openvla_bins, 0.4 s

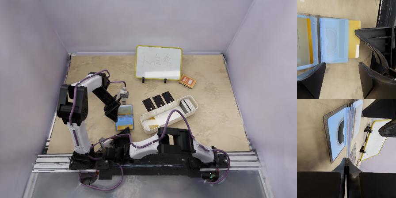R -120 167 957, -22 -57 80, -4 -81 -59, 1. L -177 98 963, 62 69 38, 10 40 -91, 62. Camera 957, 1 -49 -87

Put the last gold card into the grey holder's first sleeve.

127 120 123 128 128 128 0 116 107 139 164 125 130 77
